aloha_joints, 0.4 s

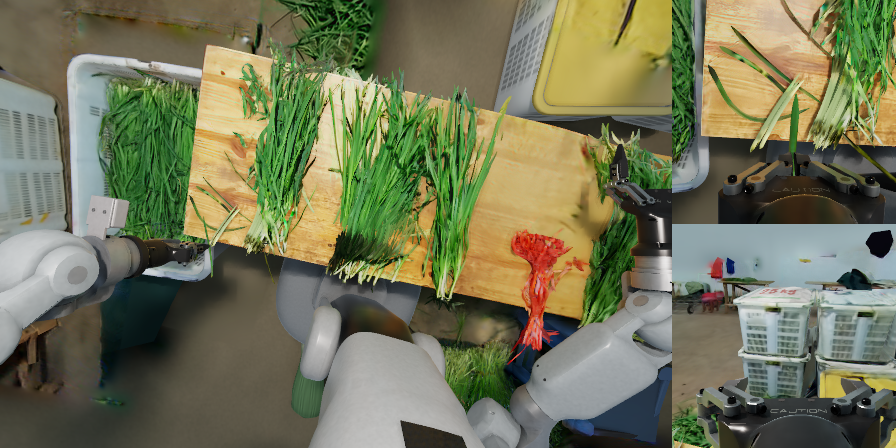R joints -68 78 55 106 6 -22 -40, 541 -318 206, 92 28 -26, 29 -96 2, 101. L joints 48 28 40 -122 -114 32 2, 102 407 104, -9 -26 -96, 20 -95 24, 4. Camera 345 174 723, -18 -4 -98, 29 -96 -1
[0.842, 0.485, 0.701, -2.126, -1.992, 0.564, 0.030, 0.04, -1.185, 1.353, 0.952, 1.842, 0.100, -0.381, -0.707, 1.00]

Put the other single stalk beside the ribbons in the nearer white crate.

[0.938, 0.468, 0.714, -1.960, -1.817, 0.502, 0.208, 0.01, -1.185, 1.353, 0.952, 1.842, 0.100, -0.381, -0.707, 1.00]
